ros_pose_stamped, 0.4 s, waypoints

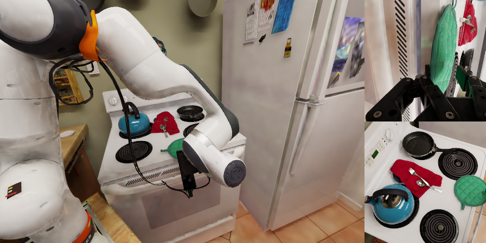R 479 -85 27, 48 75 -45, 26 37 89, 44. Camera 39 -435 462, 67 60 -43, 64 -77 -9
pose: {position: {x: 0.4788, y: -0.0852, z: 0.0267}, orientation: {x: 0.246, y: 0.814, z: 0.506, w: 0.142}}
gripper: {position: 0.0437}

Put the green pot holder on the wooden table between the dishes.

pose: {position: {x: 0.4811, y: -0.0797, z: 0.0198}, orientation: {x: 0.243, y: 0.822, z: 0.494, w: 0.145}}
gripper: {position: 0.0435}
